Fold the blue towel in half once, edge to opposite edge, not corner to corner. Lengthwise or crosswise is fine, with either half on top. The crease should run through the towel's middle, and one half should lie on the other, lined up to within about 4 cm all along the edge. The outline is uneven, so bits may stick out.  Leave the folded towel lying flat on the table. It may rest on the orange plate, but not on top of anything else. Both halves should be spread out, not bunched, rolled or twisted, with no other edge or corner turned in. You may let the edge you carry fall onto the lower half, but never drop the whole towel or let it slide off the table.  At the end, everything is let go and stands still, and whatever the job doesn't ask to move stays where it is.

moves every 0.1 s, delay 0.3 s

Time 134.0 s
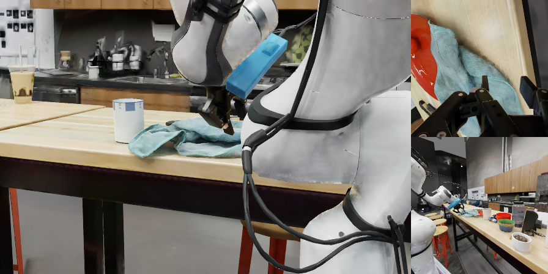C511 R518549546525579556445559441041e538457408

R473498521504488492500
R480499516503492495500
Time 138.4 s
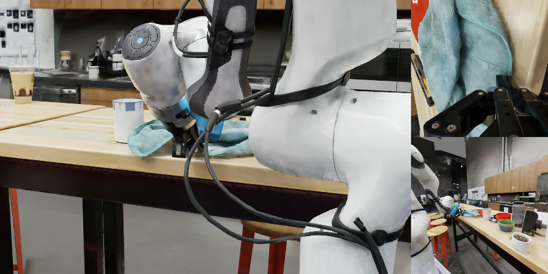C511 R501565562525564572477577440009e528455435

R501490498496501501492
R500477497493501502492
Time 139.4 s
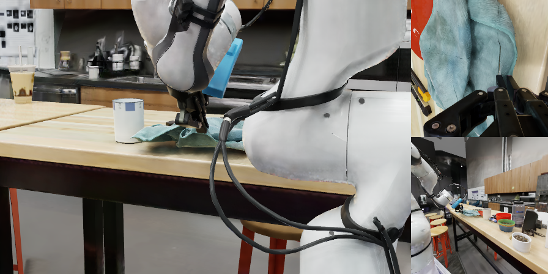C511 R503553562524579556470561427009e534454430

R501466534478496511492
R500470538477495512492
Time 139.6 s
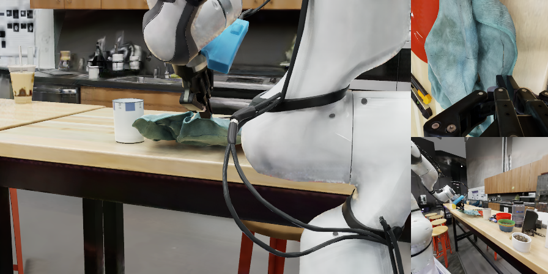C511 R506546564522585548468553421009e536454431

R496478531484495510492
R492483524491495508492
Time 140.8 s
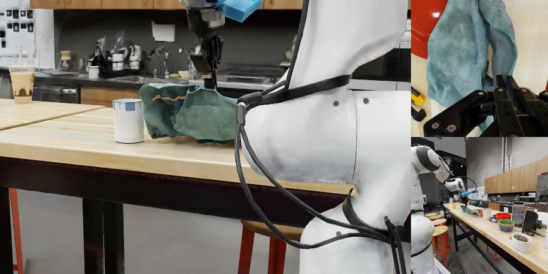C511 R507534576508597522465524409009e541455449

R501501498
R501502498
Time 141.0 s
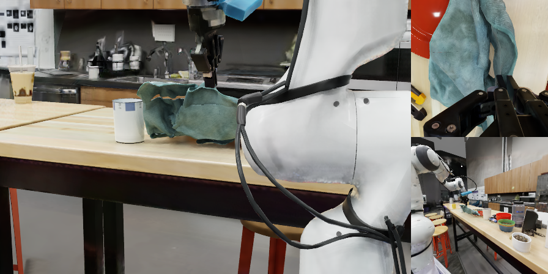C511 R507534576508597523466524409009e541455449

R501502498
R501501498
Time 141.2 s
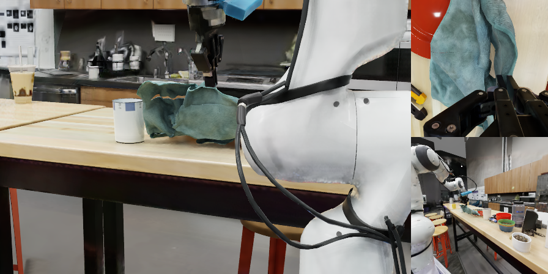C511 R507533576508597523466524409009e541455449

hold
hold
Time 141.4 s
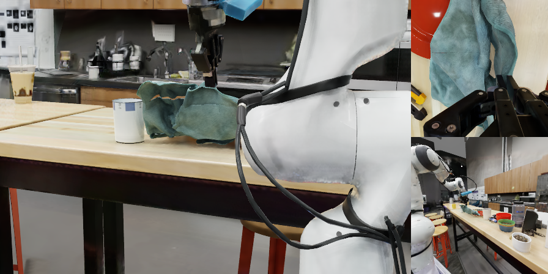C511 R507534576508597523466524409009e541455449

hold
hold
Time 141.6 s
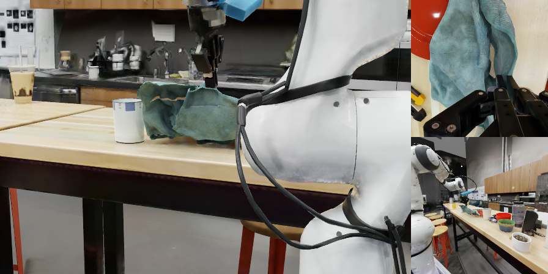C511 R508534576508597523466524409009e541455448

hold
hold
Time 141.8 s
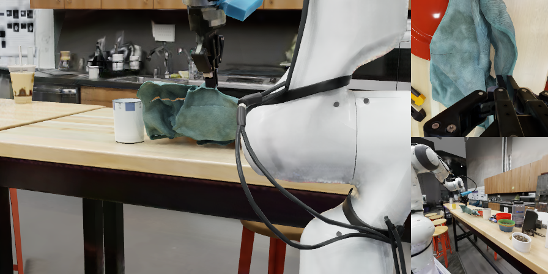C511 R508534575508597523466524409009e541455448

R502499511492500503492
R505497521485500506492
R508496535479499508492
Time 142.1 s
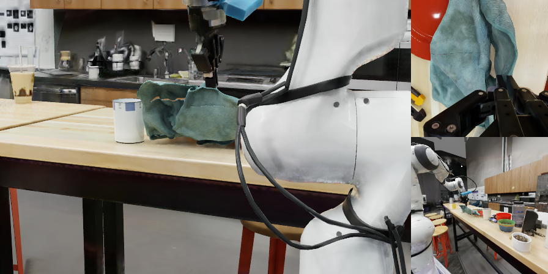C511 R508534575508597523466524409009e541455448

R509497550476499510492
R509503559477499510492
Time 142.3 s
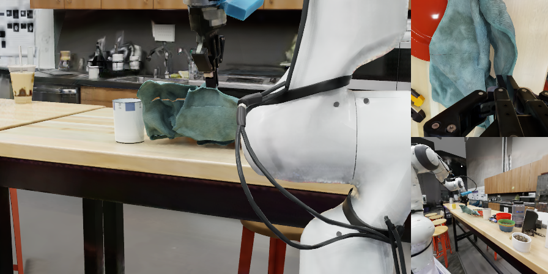C511 R508533575508598520465521409009e541455450

R509508564480499510492
R505510553485499508492
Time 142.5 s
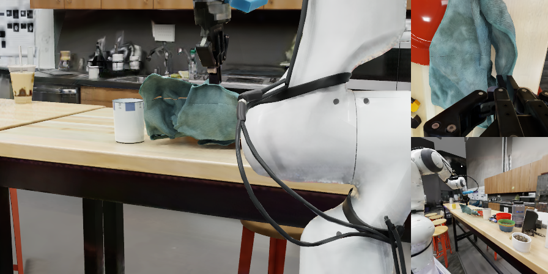C511 R510532577505599511464512407009e542457456

R505514551489499506492
R505515550492499504492
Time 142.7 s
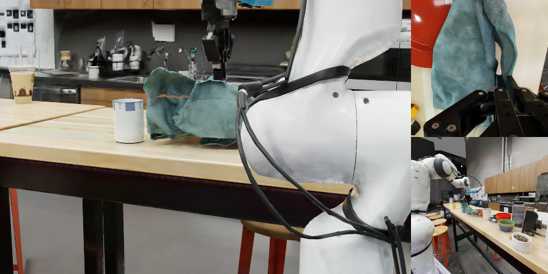C511 R512531584501600500464501407009e544461468

R504511541495499502492
R507515542500500499492
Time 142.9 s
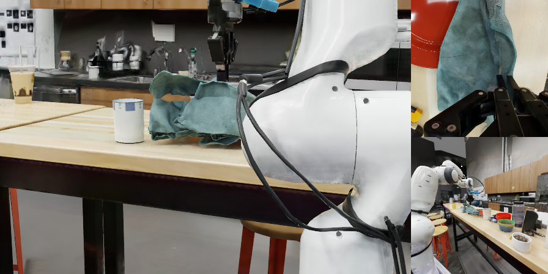C511 R514533591498600493464492407009e545468479

R510520543505500497492
R512522540507500496492
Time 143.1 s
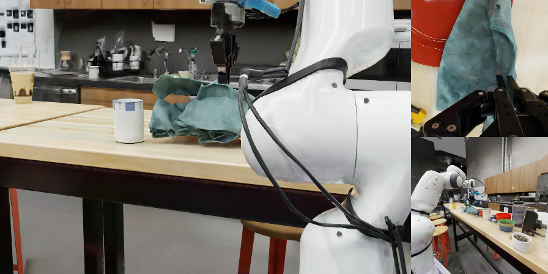C511 R514535596495599489465488407009e545474487

R511523539508500496492
R510521534507499496492
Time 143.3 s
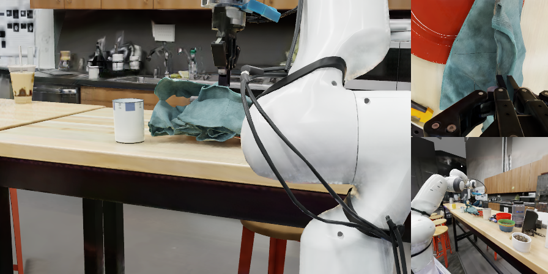C511 R515537601495599489465488407009e545479492

R509519530506499497492
R508516523504499497492
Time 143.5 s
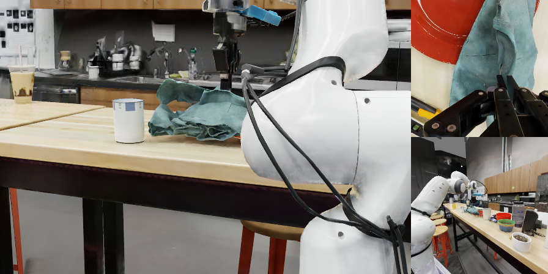C511 R516540607496600493464492407009e544482495

R507514519503500497492
R506512517503500497514
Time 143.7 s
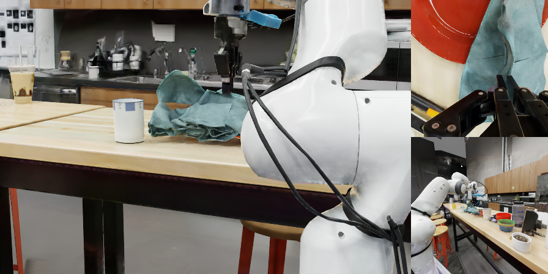C511 R517541609497600496464495407009e544483496

R507511517503500497514
R507508517504500497525
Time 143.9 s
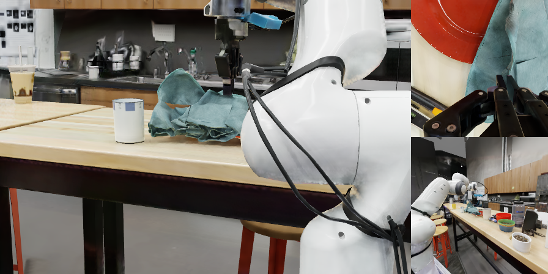C511 R517542611497600498465497407009e544484497

R507505518504500497517
R506486515510500495529
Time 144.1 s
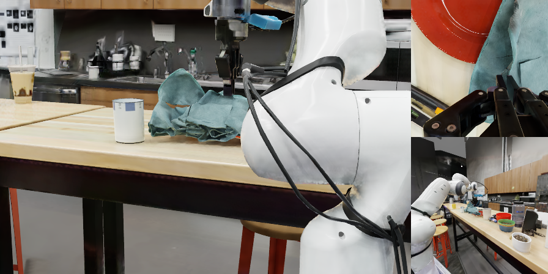C511 R518543612498600499465498407013e544485497

R505468512516500492520
R503455500516500492532
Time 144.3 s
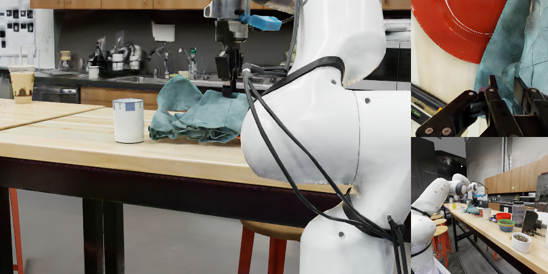C511 R518543614498600500465499407030e544485497

R502447484514501492523
R500449468510502493525
